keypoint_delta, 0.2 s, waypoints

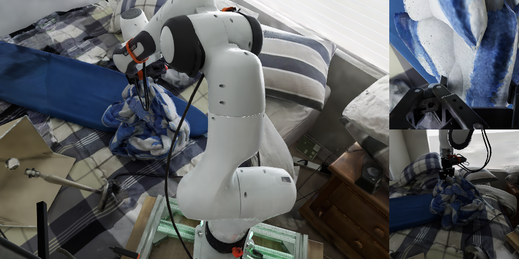R -209 841 842, -2 100 7, -95 1 -31, 65. Camera 1067, -1 81 59, 100 1 0

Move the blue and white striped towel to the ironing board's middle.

R498506505458500490537499516
